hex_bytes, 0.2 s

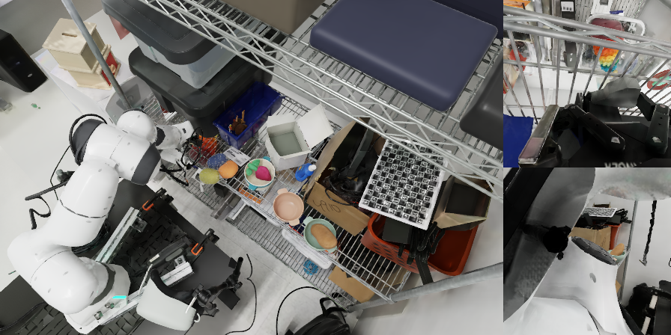R -298 1239 773, 16 85 51, -92 -6 38, 80. Camera 1251, -2 89 45, 100 2 0

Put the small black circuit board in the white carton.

88B7B87A38868509008DA
